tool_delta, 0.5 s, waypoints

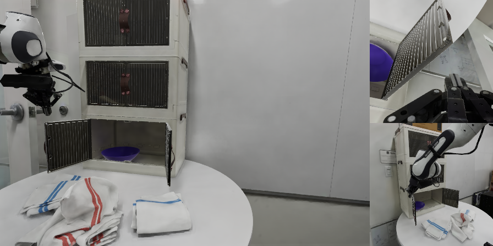R -547 62 726, -10 90 42, -97 0 -24, 0. Camera 347, 0 12 99, 100 -3 0

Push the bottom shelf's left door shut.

R527507552503498504499
